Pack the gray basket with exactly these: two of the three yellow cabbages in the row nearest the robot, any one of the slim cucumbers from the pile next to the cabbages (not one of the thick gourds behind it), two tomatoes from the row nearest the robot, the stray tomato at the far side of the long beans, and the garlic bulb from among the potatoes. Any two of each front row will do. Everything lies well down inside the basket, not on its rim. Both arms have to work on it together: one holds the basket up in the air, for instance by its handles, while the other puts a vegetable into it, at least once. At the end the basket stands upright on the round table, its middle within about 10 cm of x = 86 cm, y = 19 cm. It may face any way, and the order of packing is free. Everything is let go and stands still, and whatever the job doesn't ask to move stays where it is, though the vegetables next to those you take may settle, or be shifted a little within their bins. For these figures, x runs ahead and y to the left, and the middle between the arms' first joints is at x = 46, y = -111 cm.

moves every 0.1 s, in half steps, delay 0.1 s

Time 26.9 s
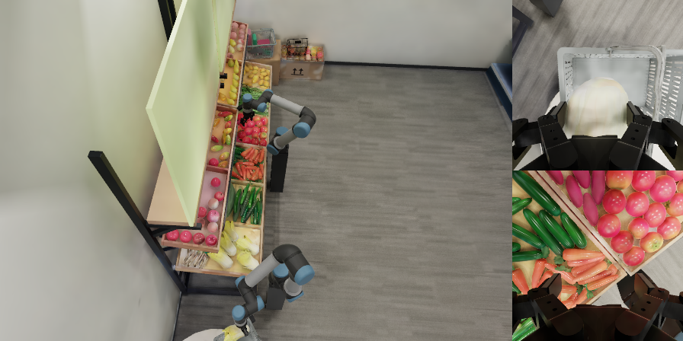C556 R500999726500600501571499571085 L493999338507599486547485413065

hold
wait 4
L497504496
L493520486497498496490
L489546471494494490490
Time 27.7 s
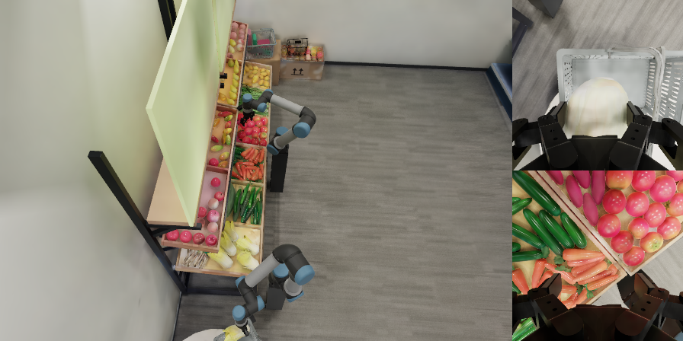C556 R500999726500600501571499571085 L494999338508599486547484413065

L485578453490488484490
L482612436486484478490
L483644423481480474490
L489674415478478467490
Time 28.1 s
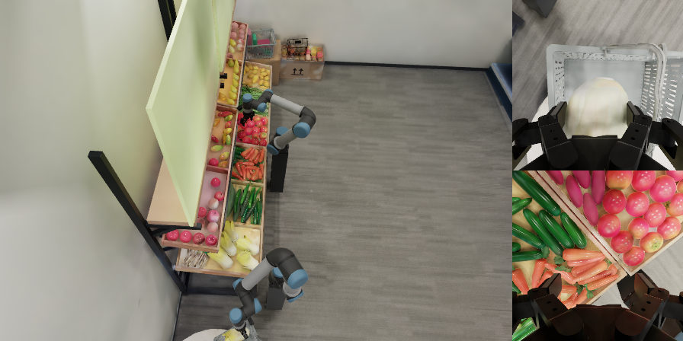C556 R500999726500600501571499571085 L493999333514598483549479416065

L499700413474478466490
L512722417472478465490
L529734425471478464490
L545738437470480466490
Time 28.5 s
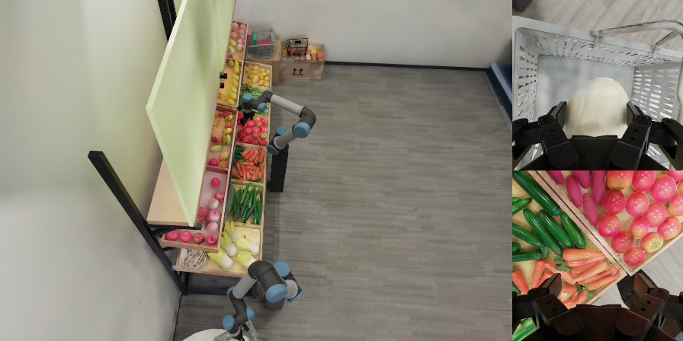C556 R500999726500600501571499571085 L493999323530592476553463423065

L560730449470482466490
L567714461471486468490
L570690473474490475490
L564656482479492479490
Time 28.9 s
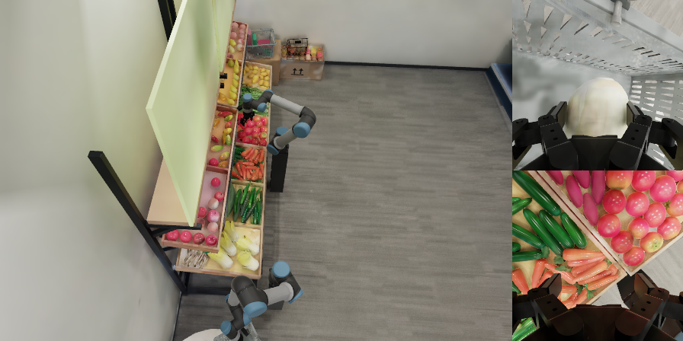C556 R500999726500600501571499571085 L499999316545584468552447433065

L551616491484494486490
L534574494489496490490
L519544498494498495490
L508522497
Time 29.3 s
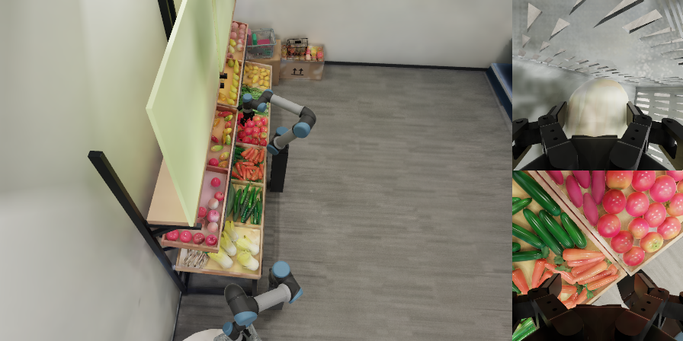C556 R500999726500600501571499571085 L506999314552578464549439438065

L501510498
L498506499
L496502498
L496502498
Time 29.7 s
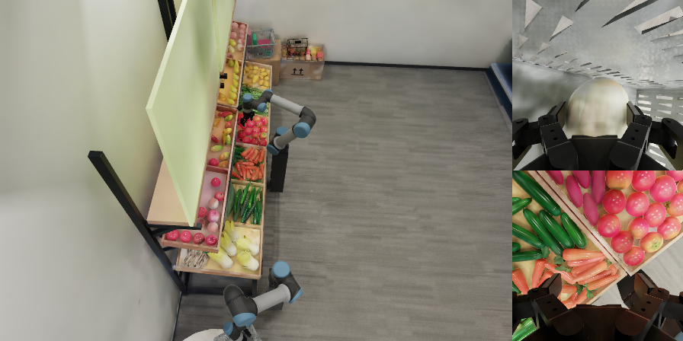C556 R500999726500600501571499571085 L507999314552577463549437439065

hold
L498500499500500500519
L498500499500500500519
L500500500500500500519
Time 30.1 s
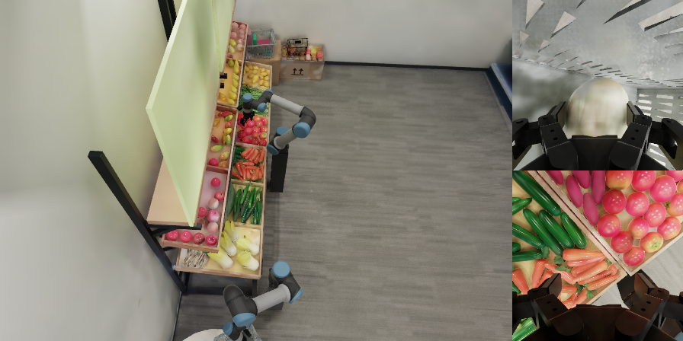C556 R500999726500600501571499571085 L507999314552577463549437439065

L500500500500500500519
L502500501500500500518
hold
hold
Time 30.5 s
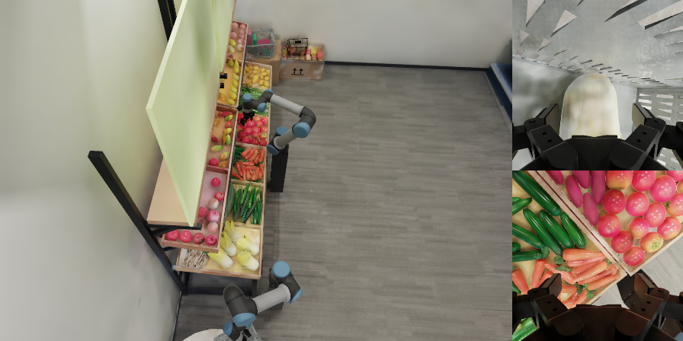C556 R500999726500600501571499571085 L507999314552577463549437439084

hold
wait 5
L489478504502500501500
L480458506505502503500
L467416518510504507500
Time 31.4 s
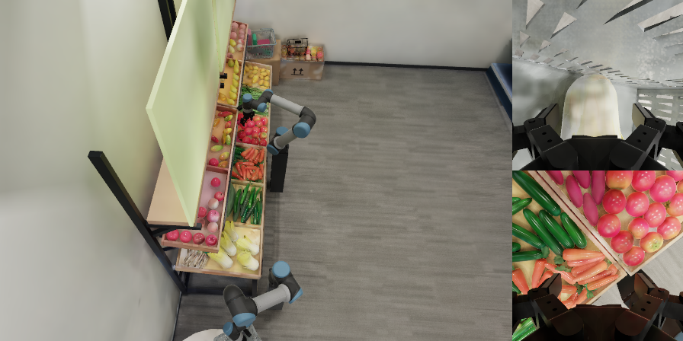C556 R500999726500600501571499571085 L507999314552577463549438439084

L457380526516508514500
L459350540519512520500
L464334549521514525500
L476368542517512521500
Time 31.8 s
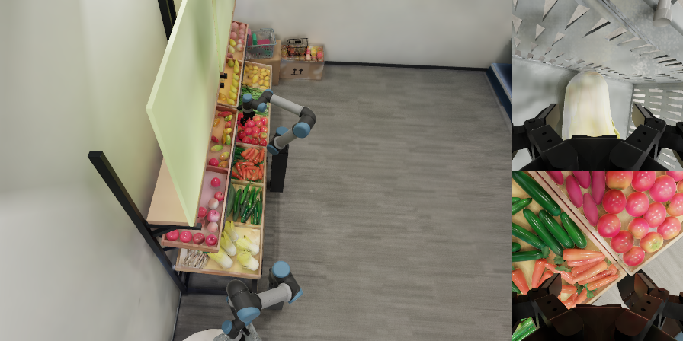C556 R500999726500600501571499571085 L503999317548581466550443434084

L480364546518514524500
L483358550519514526500
L483344556519516529500
L483330560521518530500
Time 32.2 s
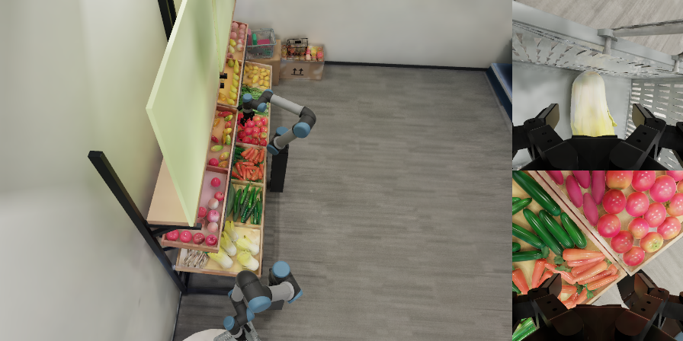C556 R500999726500600501571499571085 L500999323538588470551454428084

L486366549518514524500
L488366558516514523500
L490366568514514522500
L496362589513514519500
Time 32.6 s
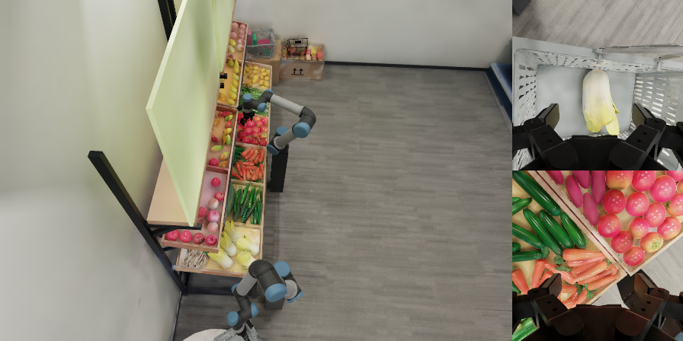C556 R500999726500600501571499571085 L498999329526593475551465421084

L500358608510514516500
L502392589507512512500
L506396600505510509500
L509398608503510508500
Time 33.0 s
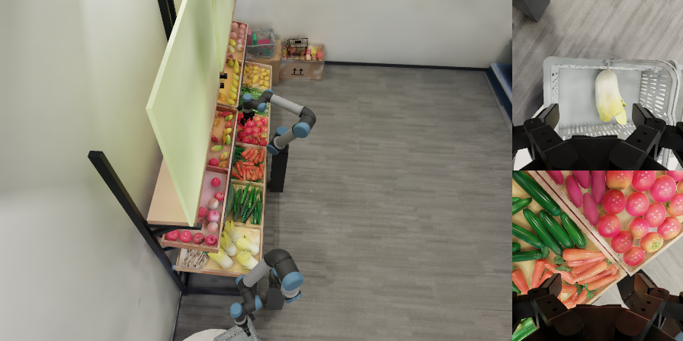C556 R500999726500600501571499571085 L498999340518596478549472417084

L511390622503510508500
L514382635503510508500
L512408605502508505500
L513406608502508505500
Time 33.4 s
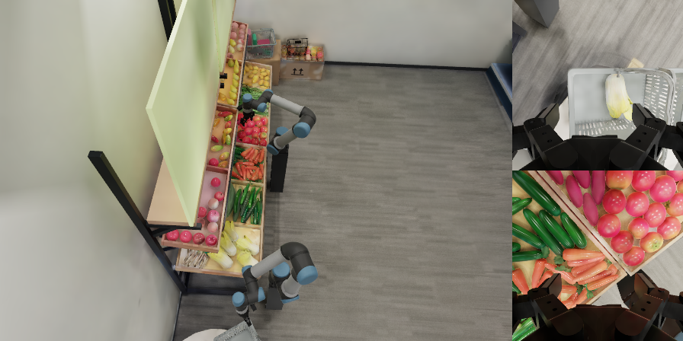C556 R500999726500600501571499571085 L498999354514597479546474415084

L513404612502508505500
L515394624504510506500
L516384636504510506500
L512408605502508505500
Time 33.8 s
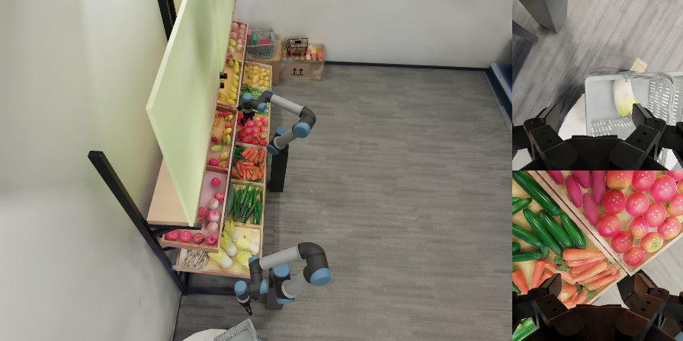C556 R500999726500600501571499571085 L500999368512597479543476413084

L513404608502508505500
L512400612502508505500
L512388625504508506500
L514380635504510506500
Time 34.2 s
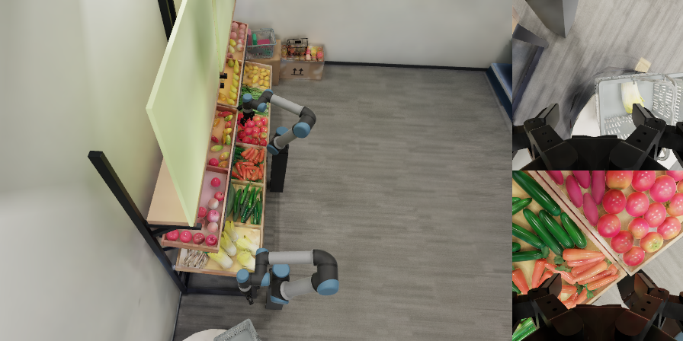C556 R500999726500600501571499571085 L501999381509597480540477411084

L512404605504508506500
L513402608504508506500
L514398611504508506500
L511418589502506505500
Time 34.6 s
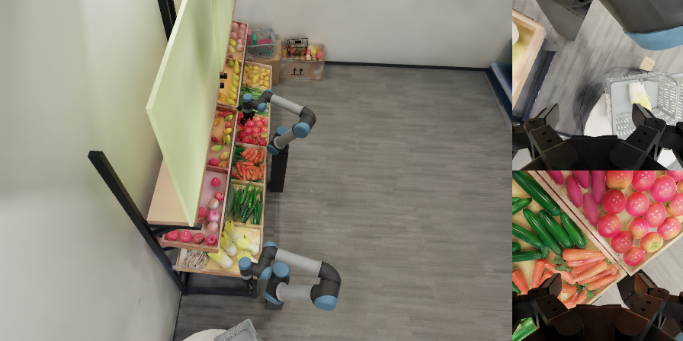C556 R500999726500600501571499571085 L502999396507598480538479410084

L508440563502504505500
L507464537
L505480518
L503488508
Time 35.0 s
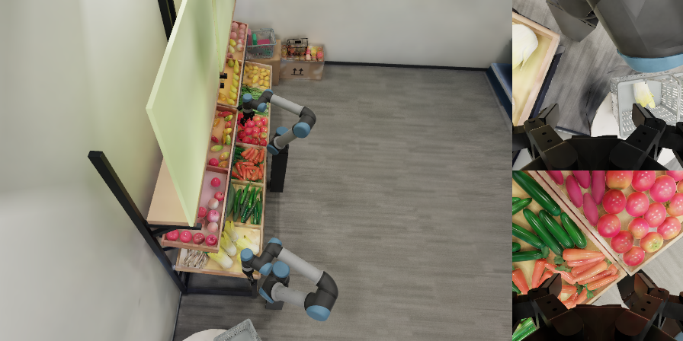C556 R500999726500600501571499571085 L503999404505598481536480409084

L501492503
L501494503
hold
hold
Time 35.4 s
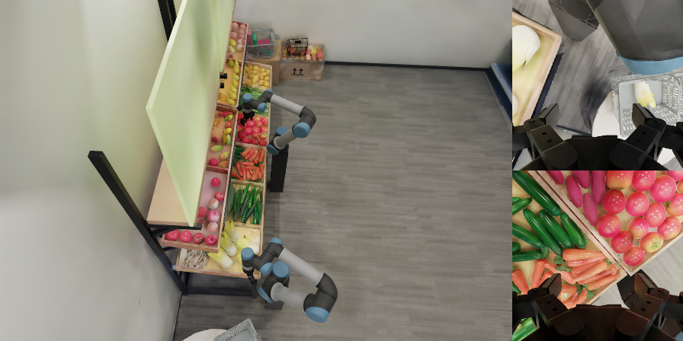C556 R500999726500600501571499571085 L503999405504598481536481409084

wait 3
L494504504499502497500
L481512522496506498500
L464526549495514497500
L447544585493522497500
